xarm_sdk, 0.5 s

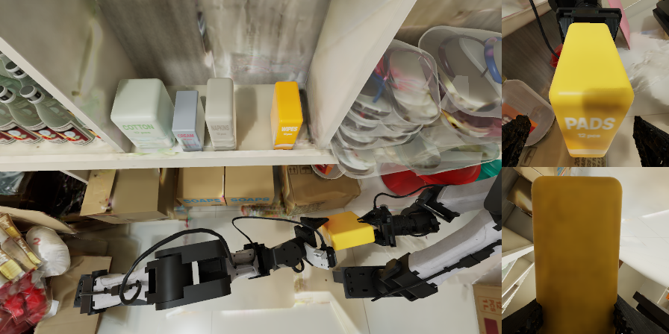R 143 -330 345, -2 94 -35, -83 -21 -52, 42. L 129 -235 345, 35 -92 -18, -82 -21 -53, 94. Camera 51 6 1038, 40 -2 -92, -3 -100 1
right.set_servo_cartesian([143.5, -330.1, 345.5, -124.0, 50.9, -26.7])
right.set_gripper_position(377)
left.set_servo_cartesian([129.4, -234.6, 344.6, -109.1, -55.9, -143.2])
left.set_gripper_position(847)

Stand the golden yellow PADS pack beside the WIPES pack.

right.set_gripper_position(0)
left.set_servo_cartesian([134.8, -251.3, 332.8, -111.8, -54.6, -141.4])
left.set_gripper_position(850)
